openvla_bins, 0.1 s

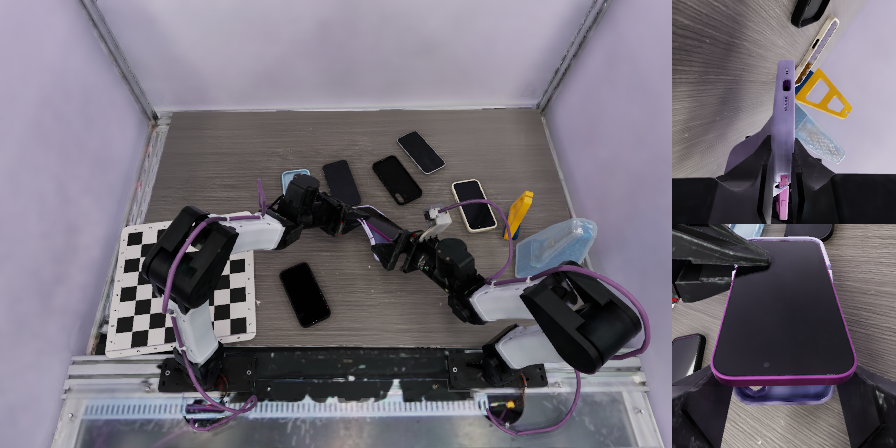R 122 47 975, -58 -53 62, 77 -12 62, 75. L 59 -17 1002, 72 -12 68, 24 -88 -42, 11. Camera 953, -2 -48 -87

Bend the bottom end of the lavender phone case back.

129 126 126 123 129 124 165 128 127 128 132 128 131 0
